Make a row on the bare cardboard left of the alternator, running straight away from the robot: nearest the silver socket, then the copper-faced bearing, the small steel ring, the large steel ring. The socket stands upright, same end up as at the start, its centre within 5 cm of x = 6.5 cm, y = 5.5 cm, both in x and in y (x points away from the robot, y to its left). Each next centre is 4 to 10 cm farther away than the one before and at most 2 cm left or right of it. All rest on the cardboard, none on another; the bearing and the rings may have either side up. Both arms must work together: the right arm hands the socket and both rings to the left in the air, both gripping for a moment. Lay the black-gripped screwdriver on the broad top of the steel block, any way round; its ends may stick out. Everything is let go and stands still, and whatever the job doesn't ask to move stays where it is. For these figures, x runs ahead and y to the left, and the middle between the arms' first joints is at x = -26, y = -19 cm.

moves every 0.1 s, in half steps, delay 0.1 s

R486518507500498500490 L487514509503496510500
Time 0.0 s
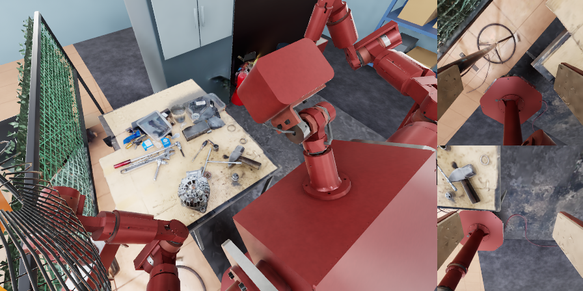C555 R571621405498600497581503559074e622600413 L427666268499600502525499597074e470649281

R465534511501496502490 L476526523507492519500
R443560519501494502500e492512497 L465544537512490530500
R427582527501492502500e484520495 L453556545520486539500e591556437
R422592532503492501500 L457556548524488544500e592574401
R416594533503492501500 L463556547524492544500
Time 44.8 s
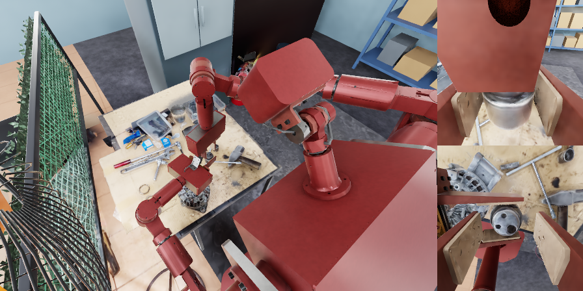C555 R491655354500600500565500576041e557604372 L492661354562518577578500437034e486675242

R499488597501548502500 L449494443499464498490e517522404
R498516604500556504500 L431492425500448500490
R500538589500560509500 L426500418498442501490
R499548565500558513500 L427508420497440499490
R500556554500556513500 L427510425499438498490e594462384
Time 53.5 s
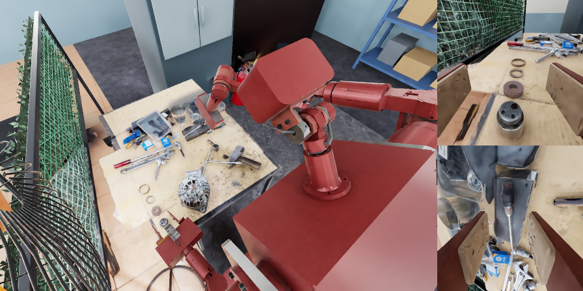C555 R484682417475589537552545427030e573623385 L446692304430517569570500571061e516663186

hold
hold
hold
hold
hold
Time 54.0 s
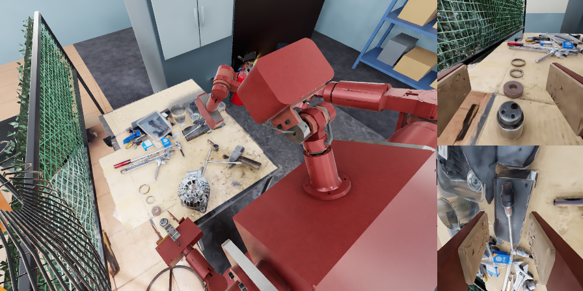C555 R484682417475590537552545427030e573623385 L446692304430517569570500571061e516663186

hold
hold
hold
hold
hold
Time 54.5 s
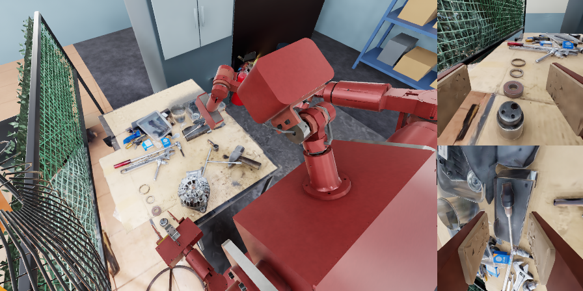C555 R484682417475590537552545427030e573623385 L446692304430517569570500571061e516663186

done
